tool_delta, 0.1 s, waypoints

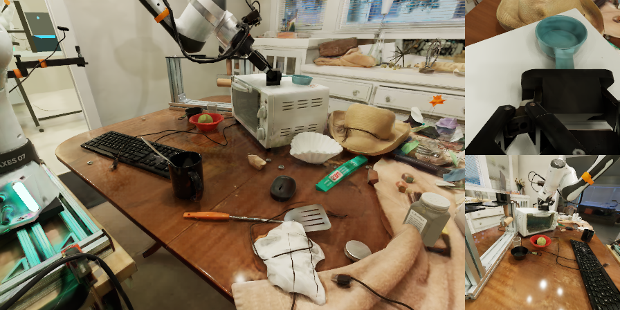R 134 127 825, 73 67 -14, -17 -2 -99, 57. Camera 366, -1 47 88, 100 2 0

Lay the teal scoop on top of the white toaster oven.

R497508499500502503527
